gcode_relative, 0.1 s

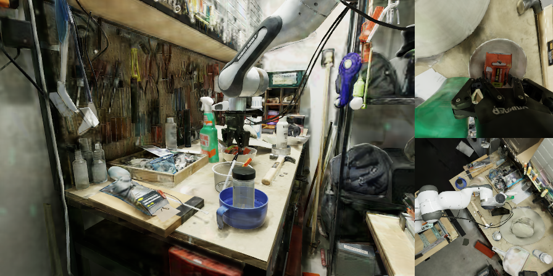R 596 -259 42, -1 0 -100, -90 45 1, 58. Camera 312 492 260, 47 -86 -19, -88 -48 -2

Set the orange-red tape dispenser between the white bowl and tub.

G91 G1 X-0.3 Y-0.4 Z0.0 A0.0 B0.0 C0.0 S17.8
